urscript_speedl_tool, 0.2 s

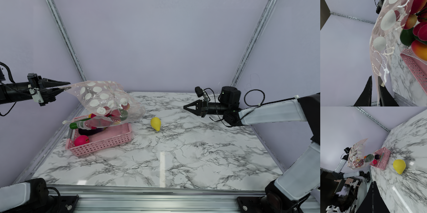R 131 372 433, -98 10 16, 17 87 46, 0. L -352 242 399, 75 18 63, -1 97 -26, 15. Camera 574, 1 65 76, 100 -2 0

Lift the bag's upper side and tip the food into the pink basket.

speedl(in_tool([-0.001, -0.001, 0.020, 0.04, -0.02, 0.03]), a=5) # right
rq_move(255) # right
speedl(in_tool([-0.025, 0.017, -0.021, -0.12, -0.05, -0.51]), a=5) # left
rq_move(255) # left
